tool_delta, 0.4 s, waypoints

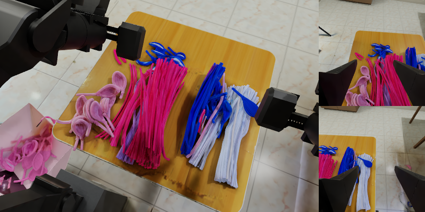R 267 361 162, 25 70 67, 94 -1 -35, 71. L -102 362 345, 26 71 65, 94 -2 -35, 72. Camera 626, 0 91 42, 100 0 0

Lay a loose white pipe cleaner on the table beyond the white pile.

R407468536503470495462 L481479587512463472467
